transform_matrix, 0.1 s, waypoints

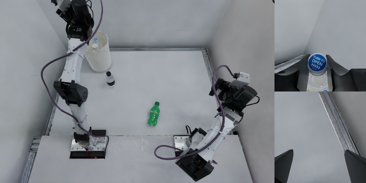R 232 -429 264, 88 -26 -39, -30 -95 -5, 88. L 539 374 484, 60 80 -1, 74 -55 38, 28. Camera -160 18 956, 48 0 -88, 0 -100 0
right matrix: 0.362 -0.303 0.882 0.232 -0.166 -0.951 -0.259 -0.429 0.917 -0.053 -0.395 0.264; gripper: 0.088
left matrix: -0.294 0.744 0.600 0.539 0.235 -0.552 0.800 0.374 0.927 0.376 -0.013 0.484; gripper: 0.028

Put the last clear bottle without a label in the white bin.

right matrix: 0.368 -0.309 0.877 0.232 -0.176 -0.949 -0.261 -0.428 0.913 -0.058 -0.403 0.264
left matrix: -0.199 0.779 0.595 0.558 0.240 -0.550 0.800 0.371 0.950 0.302 -0.078 0.433; gripper: 0.000
